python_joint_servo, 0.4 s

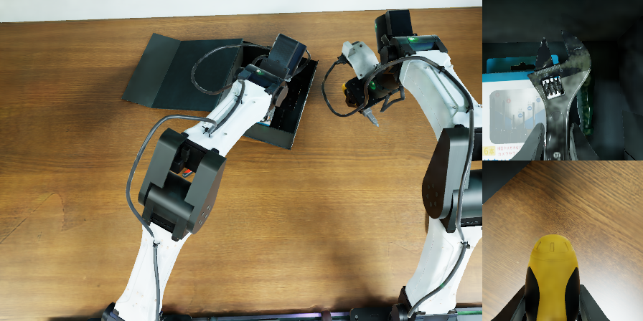R joints 2 122 99 -54 -9 -25, 464 -207 87, 21 17 -96, 48 -88 -5, 30. L joints -32 136 110 -33 -6 -9, 504 -41 65, 48 -19 -86, -37 -93 1, 16. Camera 6 54 924, 36 -1 -93, -4 -100 0
right.servo_j([0.039, 2.132, 1.720, -0.943, -0.154, -0.437])
right.gripper.move(0.030)
left.servo_j([-0.560, 2.369, 1.923, -0.582, -0.099, -0.161])
left.gripper.move(0.016)

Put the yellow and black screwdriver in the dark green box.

right.servo_j([0.048, 2.077, 1.783, -0.991, -0.153, -0.428])
right.gripper.move(0.000)
left.servo_j([-0.556, 2.396, 1.900, -0.581, -0.106, -0.172])
left.gripper.move(0.030)
